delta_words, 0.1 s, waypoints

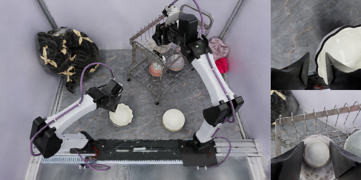R 96 543 624, -55 24 80, 83 1 56, 51. L -161 836 367, 7 92 38, 93 8 -36, 31. Camera 954, -3 87 50, 100 3 0

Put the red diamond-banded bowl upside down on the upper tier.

R left 2 up 1 near 4 tipaway 0 close 41 L right 1 down 1 tipaway 0 open 1
